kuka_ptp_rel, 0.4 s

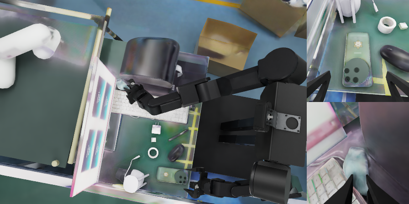R joints -36 -10 27 -51 -41 -61 4, 607 -104 42, 73 -39 -56, -59 -77 -23, 19. L joints -38 -3 23 128 17 -13 -45, 213 299 86, 76 4 -65, 6 -100 1, 92. Camera 424 126 1260, 2 -15 -99, -98 -19 1

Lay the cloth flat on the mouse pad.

R: PTP_REL {A1 4.86, A2 7.05, A3 12.53, A4 -16.21, A5 -0.29, A6 -5.81, A7 9.80}
R: GRIP(7.7)
L: GRIP(91.7)
